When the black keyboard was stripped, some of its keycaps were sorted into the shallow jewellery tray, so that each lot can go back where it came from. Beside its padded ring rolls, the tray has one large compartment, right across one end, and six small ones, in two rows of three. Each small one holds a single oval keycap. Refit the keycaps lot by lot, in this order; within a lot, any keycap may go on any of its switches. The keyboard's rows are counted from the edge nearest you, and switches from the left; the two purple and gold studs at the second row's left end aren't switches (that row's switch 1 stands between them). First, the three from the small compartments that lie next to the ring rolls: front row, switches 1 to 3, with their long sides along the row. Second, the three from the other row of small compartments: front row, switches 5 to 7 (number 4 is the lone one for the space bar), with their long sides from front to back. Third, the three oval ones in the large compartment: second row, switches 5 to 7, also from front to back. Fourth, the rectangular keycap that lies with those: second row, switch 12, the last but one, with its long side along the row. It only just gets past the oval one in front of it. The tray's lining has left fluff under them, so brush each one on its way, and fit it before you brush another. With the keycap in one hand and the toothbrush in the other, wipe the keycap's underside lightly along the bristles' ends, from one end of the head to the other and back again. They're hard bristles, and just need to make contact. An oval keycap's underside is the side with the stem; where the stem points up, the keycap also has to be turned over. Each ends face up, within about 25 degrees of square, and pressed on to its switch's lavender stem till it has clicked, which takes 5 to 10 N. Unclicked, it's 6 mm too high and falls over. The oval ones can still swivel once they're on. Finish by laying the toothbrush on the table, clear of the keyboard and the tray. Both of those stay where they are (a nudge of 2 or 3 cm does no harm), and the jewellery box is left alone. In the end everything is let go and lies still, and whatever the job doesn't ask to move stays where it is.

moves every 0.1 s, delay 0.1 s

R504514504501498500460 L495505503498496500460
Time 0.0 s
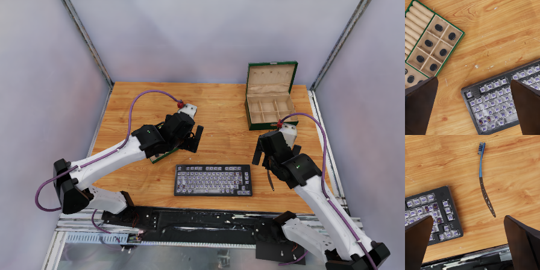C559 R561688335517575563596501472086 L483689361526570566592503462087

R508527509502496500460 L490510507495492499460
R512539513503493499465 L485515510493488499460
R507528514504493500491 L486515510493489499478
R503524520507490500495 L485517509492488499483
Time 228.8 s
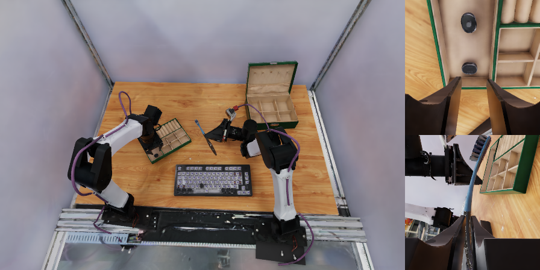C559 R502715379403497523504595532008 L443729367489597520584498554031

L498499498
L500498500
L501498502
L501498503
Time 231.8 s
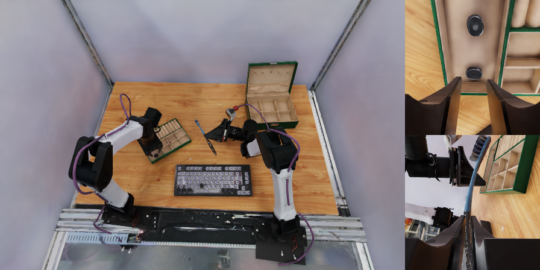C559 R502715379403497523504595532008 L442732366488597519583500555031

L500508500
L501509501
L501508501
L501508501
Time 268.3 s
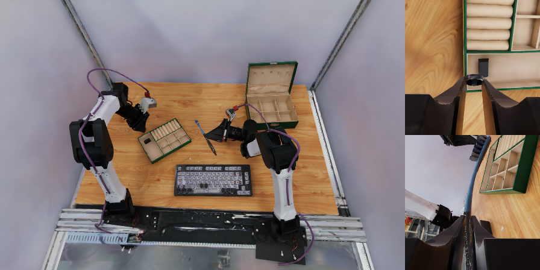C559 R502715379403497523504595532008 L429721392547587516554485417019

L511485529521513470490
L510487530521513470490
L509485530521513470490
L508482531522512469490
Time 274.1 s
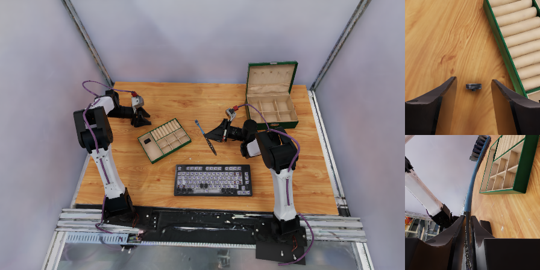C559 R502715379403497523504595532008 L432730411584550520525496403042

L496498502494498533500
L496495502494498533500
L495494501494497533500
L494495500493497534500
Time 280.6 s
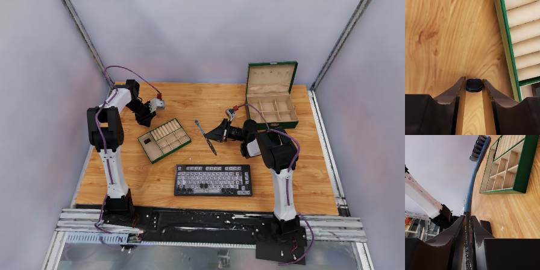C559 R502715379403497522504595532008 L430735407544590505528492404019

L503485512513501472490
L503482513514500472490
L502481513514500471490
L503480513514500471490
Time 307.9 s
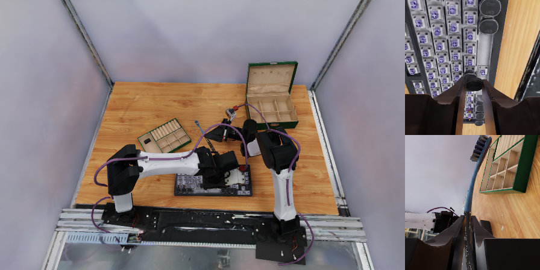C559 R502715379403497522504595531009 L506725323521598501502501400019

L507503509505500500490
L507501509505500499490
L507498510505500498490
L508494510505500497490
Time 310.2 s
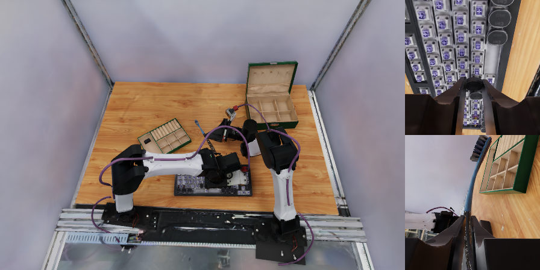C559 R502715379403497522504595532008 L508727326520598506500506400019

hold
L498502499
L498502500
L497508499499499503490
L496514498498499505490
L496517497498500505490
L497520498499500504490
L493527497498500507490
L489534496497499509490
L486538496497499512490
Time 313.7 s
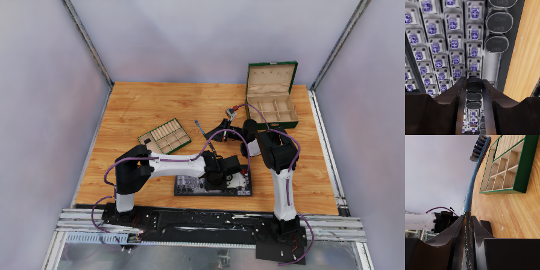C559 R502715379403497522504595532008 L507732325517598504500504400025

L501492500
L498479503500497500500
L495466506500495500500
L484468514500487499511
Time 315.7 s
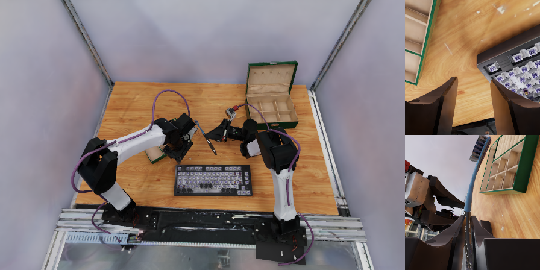C559 R502715379403497522504595532008 L468723354505598517586504449040

L466499529504471497500
L465499528504471497500
L465499529504471498500
L465499529504471498500
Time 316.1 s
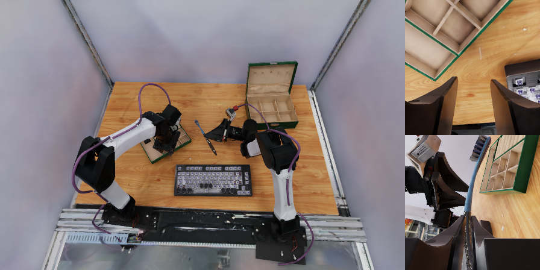C559 R502715379403497522504595532008 L457723362502598518597503476040

L466499530504471498500
L466499532504470498500
L467499534504470499500
L467500534504470499500
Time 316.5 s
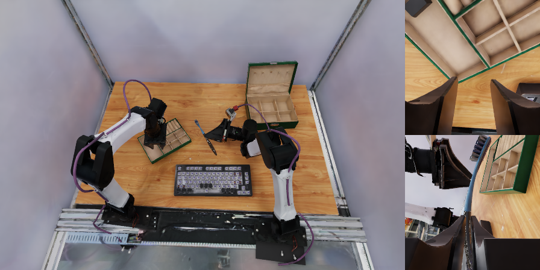C559 R502715379403497522504595532008 L446722370497598519600502504040

L466500533503471499500
L467500530503472499500
L469501527502475500500
L474501521502478500500
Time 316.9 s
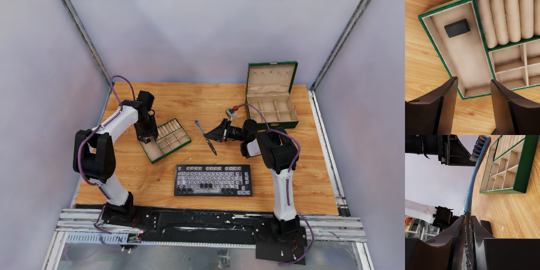C559 R502715379403497522504595532008 L437723379493598520595500531040

L483501513501485501500
L486505509501489501500
L489508508501491501500
L488510508501491501500
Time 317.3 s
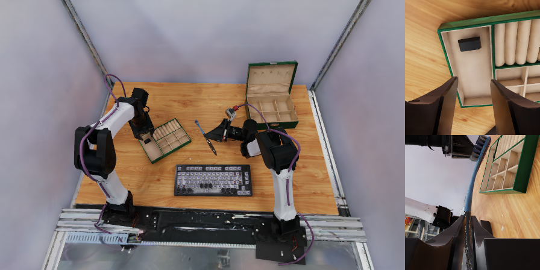C559 R502715379403497522504595532008 L432723382491598519590500544040

L487510510501491501500
L489509511502492501500
L489509511503493501500
L490508512503493501500
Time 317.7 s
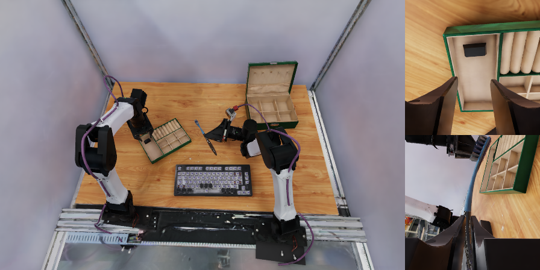C559 R502715379403497522504595532008 L430726383490598516587501549040

L490508512503494501500
L491507509503495501500
L492505508503496501500
L493503508503496501500
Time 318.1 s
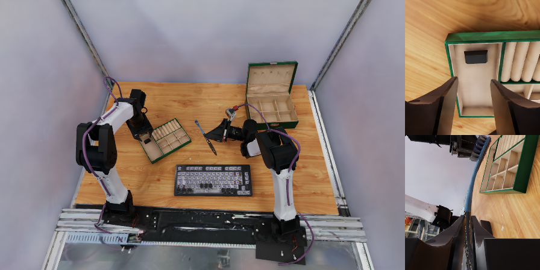C559 R502715379403497522504595532008 L429728384490598516586500552040

L494503506503497501500
L494503506503497501500
L494503506503497501500
L494503504502497502500
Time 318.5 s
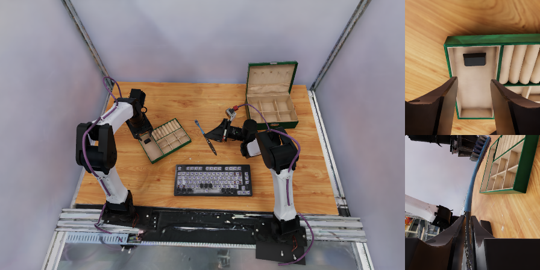C559 R502715379403497522504595532008 L429727385490598518585499552040

L495503501
L498503498
L499503497
L500502497
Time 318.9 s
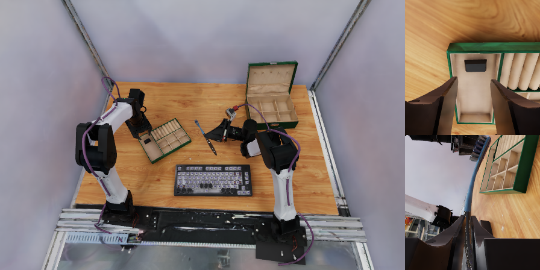C559 R502715379403497522504595532008 L427728387488597519584500554040

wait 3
L501503499
L502506499
L503509499
L504510500
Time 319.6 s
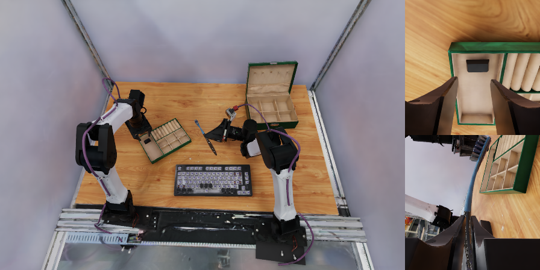C559 R502715379403497522504595532008 L427729386488597519584500555040

L504508501500501499500
L504505502
L504502502
L504501502
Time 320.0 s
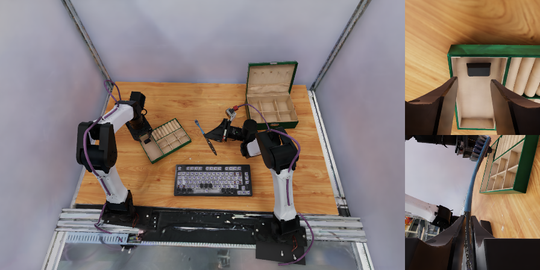C559 R502715379403497522504595532008 L427731385487598518583501555040

L504500501
L504500500
L504500500
L504500500
L503500500
L502500500
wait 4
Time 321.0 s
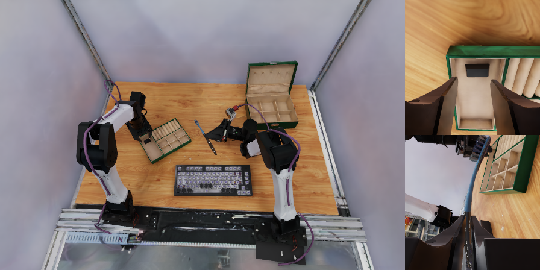C559 R502715379403497522504595532008 L427731386488598518584500555040

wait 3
L500504500
L500507500
L500508500
L500510499
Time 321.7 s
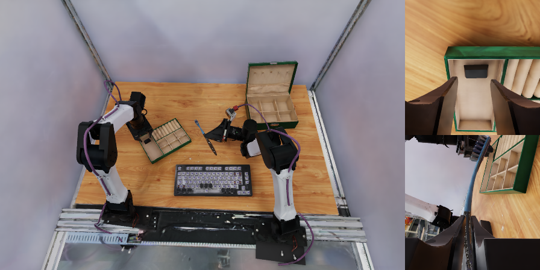C559 R502715379403497522504595532008 L428732386488598519584499555040

L500510500
L500509500
L500508500
L500507500
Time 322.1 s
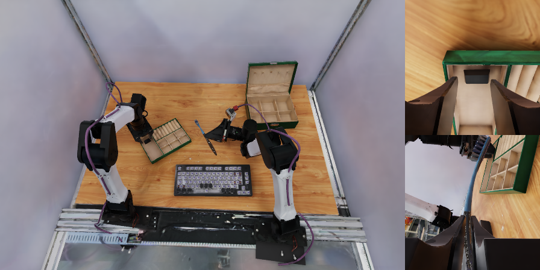C559 R502715379403497522504595532008 L428735386488598518584500555040

L500505500
L500503500
L500502499
hold
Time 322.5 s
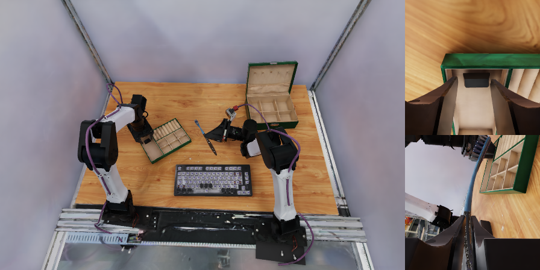C559 R502715379403497522504595532008 L428736386488598519584500555040

hold
hold
hold
hold
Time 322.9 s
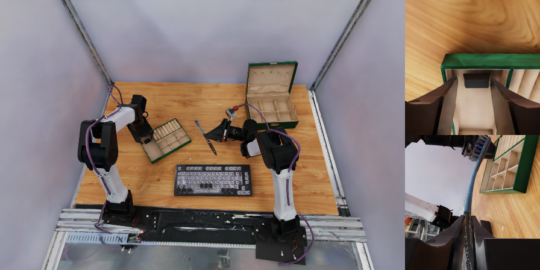C559 R502715379403497522504595532008 L428737386488598518584500555040

hold
hold
L500500500500500500461
L500499500500500500461
L500500500500500500471
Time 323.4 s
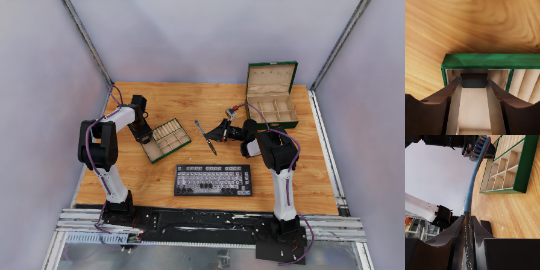C559 R502715379403497522504595532008 L428737386488598518584500555030

L500500500500500501471
L500499500500500500471
L500500500
hold
R496485491499494502492 L500483501
R491469481498488504492 L500467500
R489455470497482504492 L506450500501503499490
R487443463498478505492 L514437501503506498490
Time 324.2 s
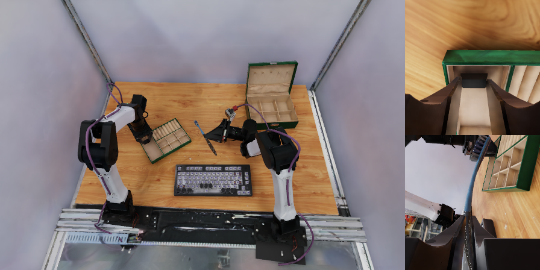C559 R501713377402496519502596529008 L428735385488598517584501555030

R491452471499482504492 L526439498505512496490
R496470482499488502492 L535447493505517494490
R499486493499494501492 L533462490503517494490
R500493498499496500492 L535468490502518493490
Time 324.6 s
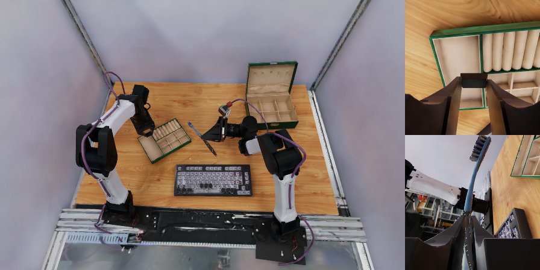C559 R499702369400493504494596528008 L436721386493597522589496546030

R500493499 L536467493503519492490
R500493500 L533466496505518493490
R500493501 L537463496506519492490
R500495501 L538461496507520491490
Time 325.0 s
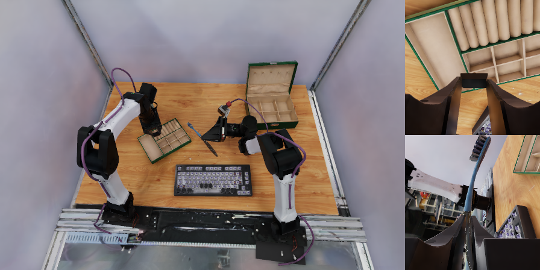C559 R499701369400493501494596527008 L446716384502597523595491531030

R500496501 L534463496506518492490
R500498501 L536462496507519491490
R500498501 L538461495507520491490
R500498501 L534463495506518491490
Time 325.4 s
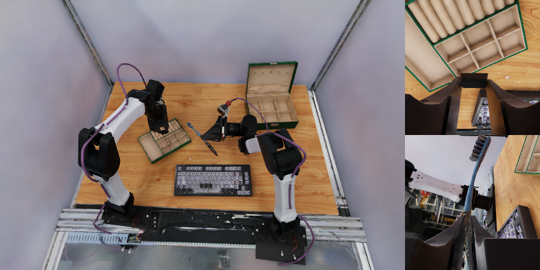C559 R499701369400493501493596527008 L456710383512596525598484514030

R500498501 L537461495507519491490
L538462494506520490490
L534466494506518492490
L537467494505519491490
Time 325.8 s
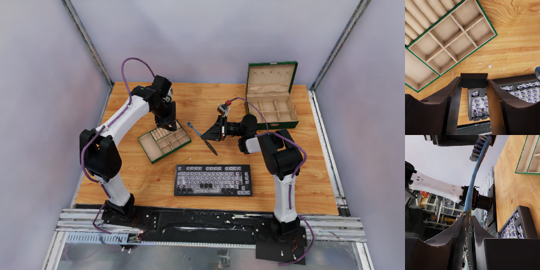C559 R499700369400493501493596527008 L467703382524594526597477496030

L535470494504519492490
L534473495503518492490
L525481496502514494490
L521485495501512495490
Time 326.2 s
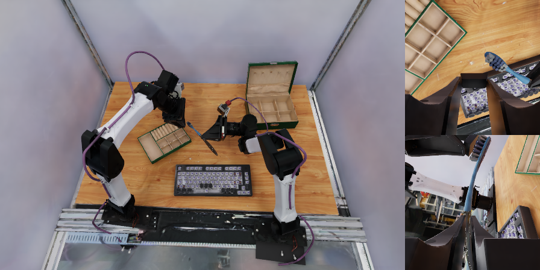C559 R499700369400493501493596527008 L478695381534590526593471479030

L517486495501511496490
L518484497502510495490
L518484497502510495490
L515485497502509496490
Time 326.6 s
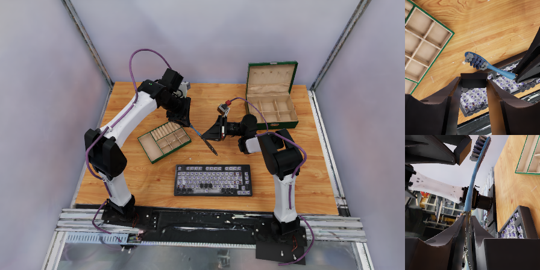C559 R499700369400493501493596527008 L482693380538589524591469472030

L514486498502508496490
L513487498502507496490
L512487498501507496490
L512487498501507496490
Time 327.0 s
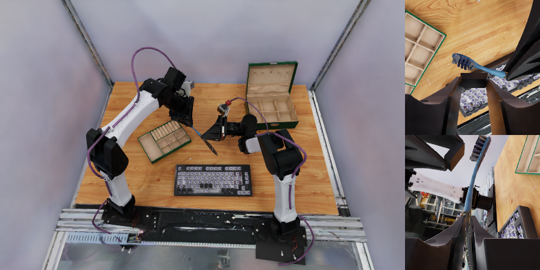C559 R499700369400493501493596527008 L485691380541588523588467467030

L510488499501506496490
L508490498501505497490
L506491498501504497490
L505491499501504497490
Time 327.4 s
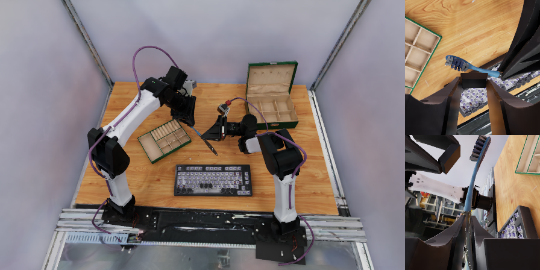C559 R499700369400493501493596527008 L487690380543588522587466464030

L505491500501504497490
L504491500501503497490
L504492500501503498490
L502496499
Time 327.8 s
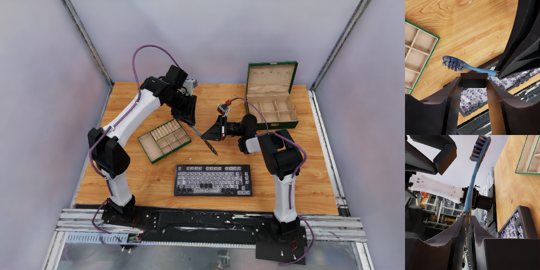C559 R499700369400493501493596527008 L488689380545587521586465462030

L501498499
hold
hold
hold
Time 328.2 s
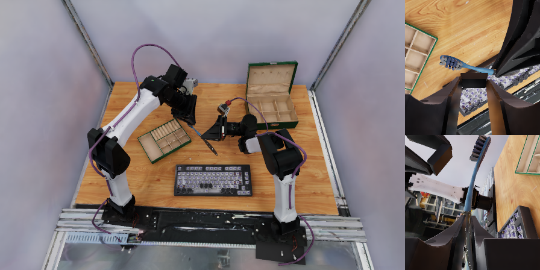C559 R499700369400493501493596527008 L488688380546587521585465461030

hold
L500505502500502501490
L501509503500504502490
L501511504500505502490
L501511503500505502490
L500508502499503502490
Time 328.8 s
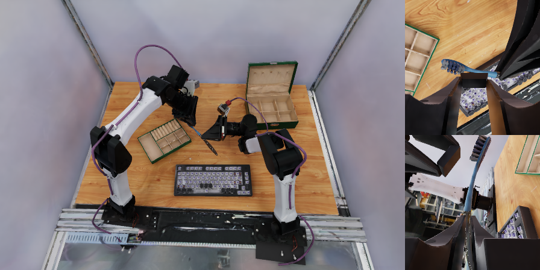C559 R499700369400493501493596527008 L488691380544588518584466458030

L500507502
L501507502498501501490
L500507502
L500505502
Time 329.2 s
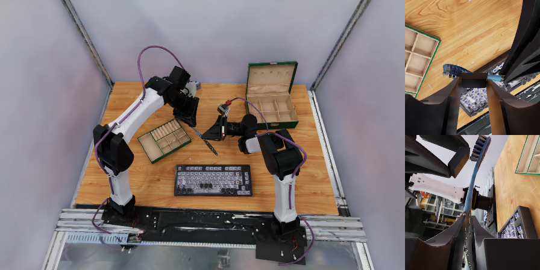C559 R499700369400493501493596527008 L489693381543589516584467457030

L499502501
hold
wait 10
L499502501503507502490
L497503502506513503490
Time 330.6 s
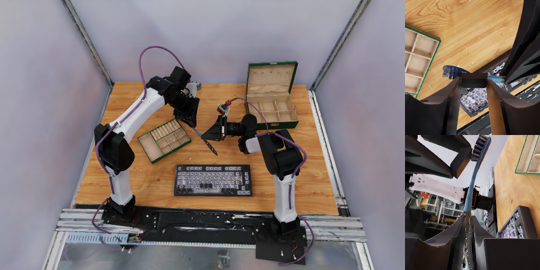C559 R499700369400493501494596527008 L489694381543589516584467456030

L495503503510519504490
L493504505512521506490
L492504507513523507490
L491504508514524507490
